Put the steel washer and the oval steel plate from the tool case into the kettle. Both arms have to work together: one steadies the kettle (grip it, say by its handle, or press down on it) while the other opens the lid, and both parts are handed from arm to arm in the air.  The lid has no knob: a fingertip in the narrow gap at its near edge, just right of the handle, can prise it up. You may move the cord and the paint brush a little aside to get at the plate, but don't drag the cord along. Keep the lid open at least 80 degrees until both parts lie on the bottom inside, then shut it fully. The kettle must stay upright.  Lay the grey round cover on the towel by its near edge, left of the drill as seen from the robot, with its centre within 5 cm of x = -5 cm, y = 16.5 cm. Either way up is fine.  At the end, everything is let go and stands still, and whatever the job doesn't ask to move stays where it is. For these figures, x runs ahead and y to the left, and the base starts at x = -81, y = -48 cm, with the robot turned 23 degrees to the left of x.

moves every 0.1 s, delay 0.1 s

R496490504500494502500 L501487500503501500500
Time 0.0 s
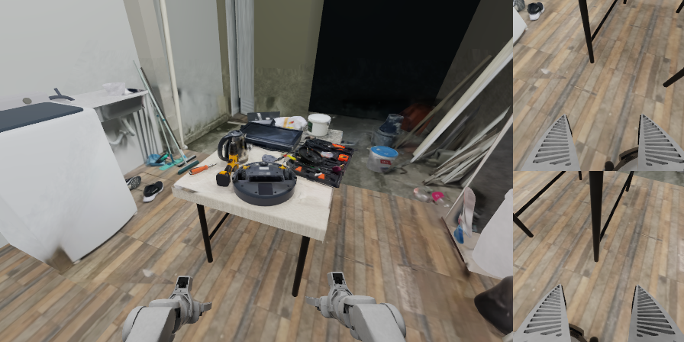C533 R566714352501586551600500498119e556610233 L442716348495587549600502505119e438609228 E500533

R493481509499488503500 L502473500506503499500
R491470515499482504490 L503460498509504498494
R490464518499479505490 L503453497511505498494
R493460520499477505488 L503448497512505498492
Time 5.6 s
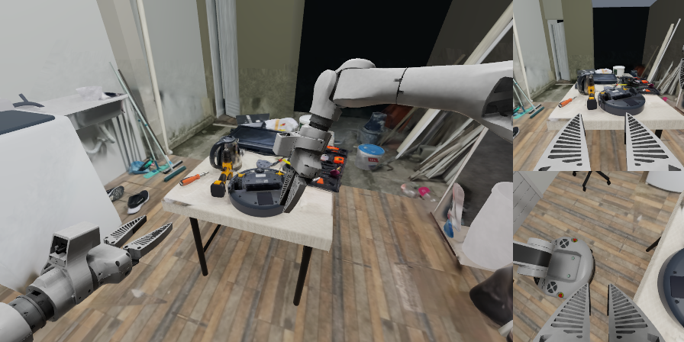C533 R521611369471594482483513598031e596531318 L436606351529526592596498471072e425586187 E500533

B517514491
B518514491
B518514492
B518514492
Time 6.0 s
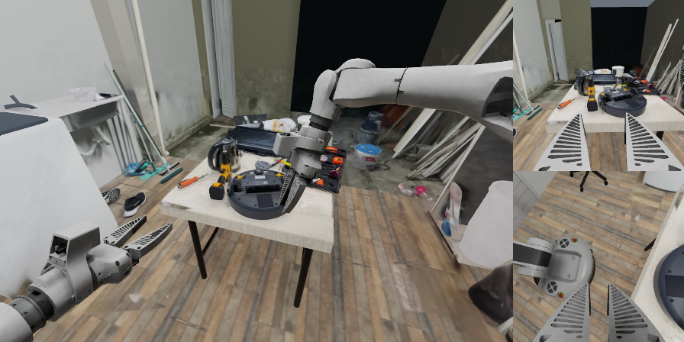C532 R516608365471594482483513598031e590528314 L431603348529526592595498470072e419583184 E500533

B517515492
B517515491
B517515491
B517514491
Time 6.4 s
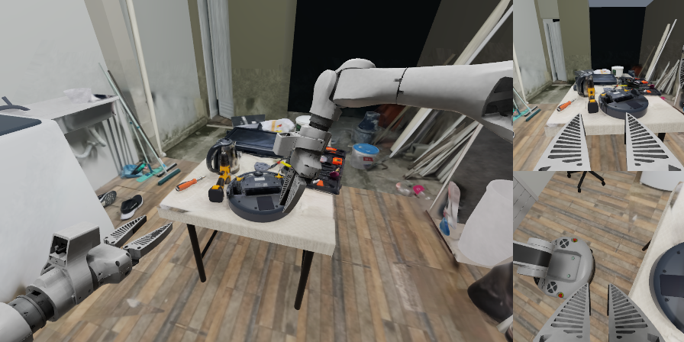C533 R521605362471594482484513598031e595525311 L435600345530526592595498470072e422581181 E500533

B517514491
B517514492
B517514492
B517514492
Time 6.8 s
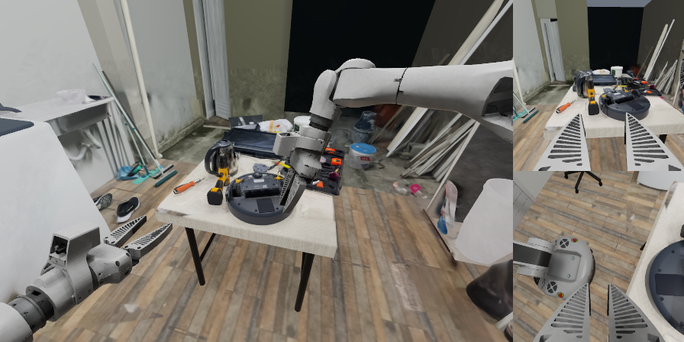C533 R519607365471594482483513598031e594527314 L434602347528526592596498471072e423582183 E500533

B517515491
B517515491
B517515491
B517515491
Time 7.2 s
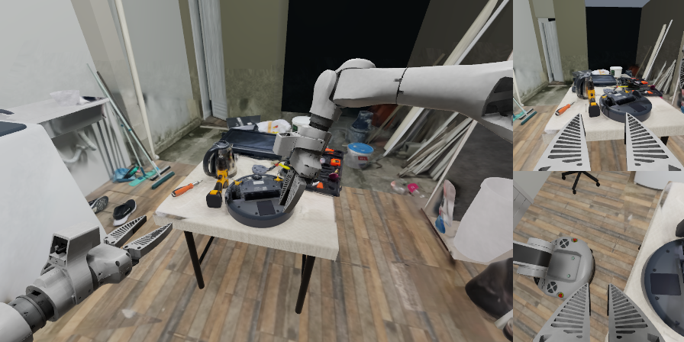C532 R521606368471594482483513598031e595526317 L436601351529526592595498470072e424581187 E500533

B518514492
B518514492
B517514492
B517514491
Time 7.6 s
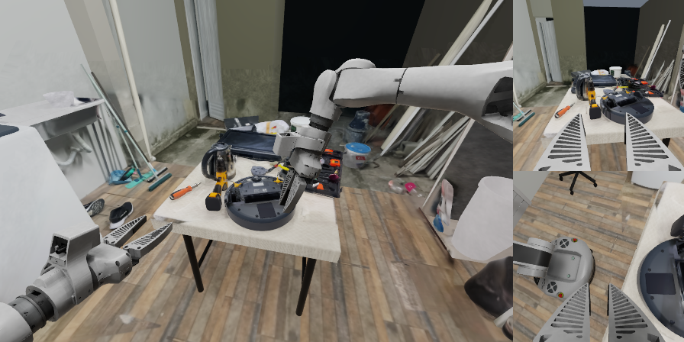C533 R519611364471594482483513598031e593531313 L433606347529526592596498471072e422586182 E500533

B517515491
B517515491
B517515491
B517515492
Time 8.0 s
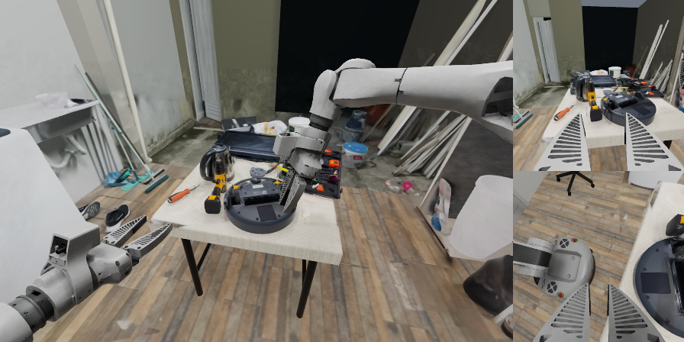C533 R522607368471594482483513598031e596526316 L436601351529526592595498470072e424582186 E500533

B517514492
B517514492
B517514491
B517514491
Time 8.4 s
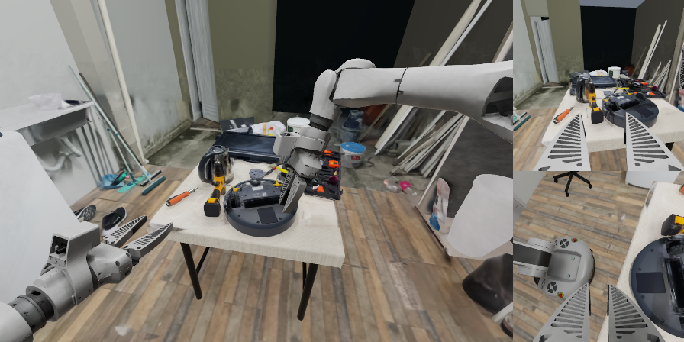C532 R518606364471594482483513598031e593526313 L433601347529526592596498471072e422581182 E500533

B517515491
B517515491
B517515492
B517515492
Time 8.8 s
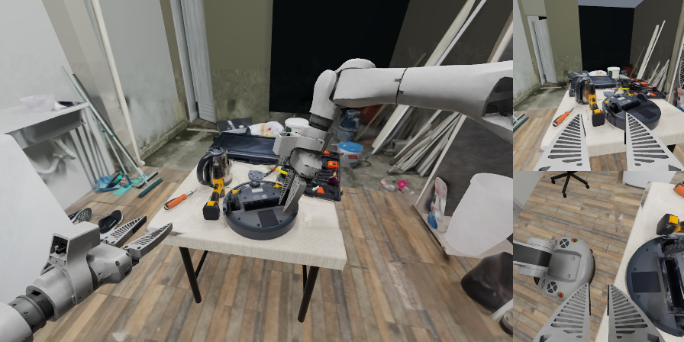C532 R522606367471594482483513598031e596525316 L436600350529526592595498470072e424581186 E500533

B517514492
B517514491
B517514491
B517514491
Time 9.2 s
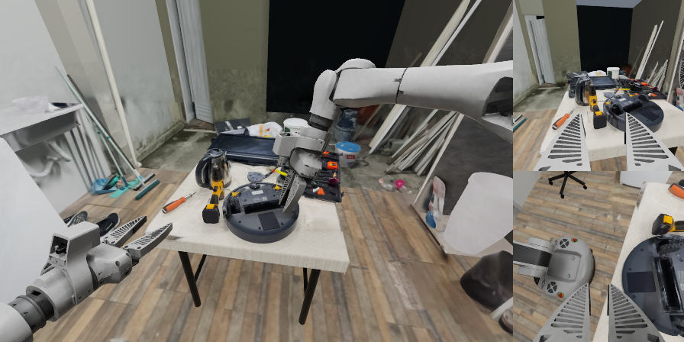C532 R518607369471594482485513598031e592527317 L433602354531526592595498469072e418583189 E500533

B517515491
B517515492
B517515492
B517515492
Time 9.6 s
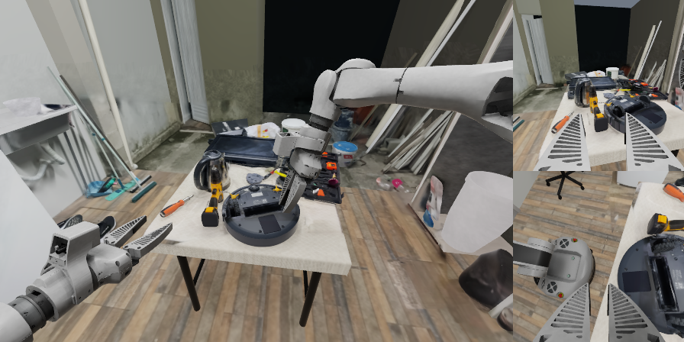C532 R520601365471594482483513598031e595521314 L435596348529526592596498471072e423576184 E500533

B517514491
B517514491
B517514491
B517515491
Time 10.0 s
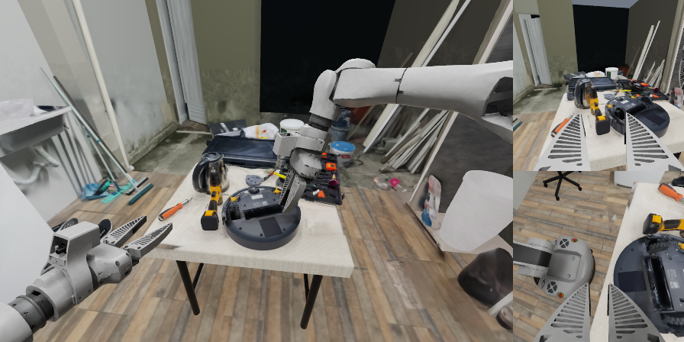C533 R519608361471594482483513598031e593528310 L434603344529526592595498470072e422584180 E500533

B517515492
B517515492
B517515492
B517515491
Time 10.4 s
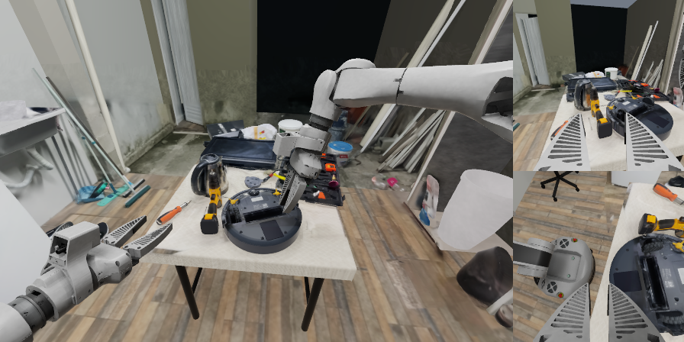C532 R519611364471594482483513598031e593531313 L434606347529526592596498471072e422586182 E500533

B517514491
B517514491
B517514491
B517514492
